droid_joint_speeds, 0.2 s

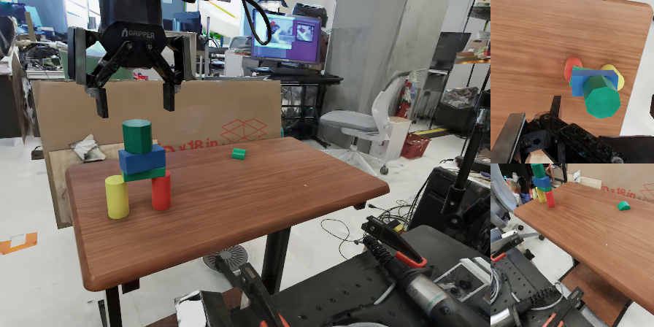R joints 6 14 18 -121 -7 135 18, 527 231 160, 1 0 -100, -19 98 0, 84. Camera 112 310 273, 78 -49 -40, -50 -86 9

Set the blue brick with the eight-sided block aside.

[0.00, 0.14, -0.01, -0.04, -0.08, 0.18, 0.06, 0.00]
